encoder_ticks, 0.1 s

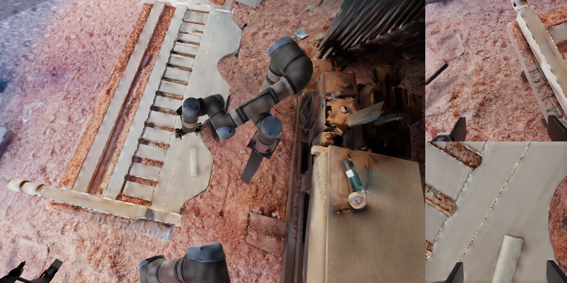R joints -31 -83 -118 -63 86 95, 359 -215 275, 12 6 -99, -59 -80 -12, 88. L joints -44 -53 -111 -86 70 41, 372 572 489, 47 -1 -88, 1 -100 2, 87. Camera -63 185 1407, 23 -36 -90, -84 -55 0
1692,1109,703,1332,3026,3127,88,1544,1443,783,1072,2847,2517,87

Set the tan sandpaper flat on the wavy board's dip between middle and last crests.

1795,1032,687,1370,3037,3333,88,1544,1443,783,1072,2847,2517,87
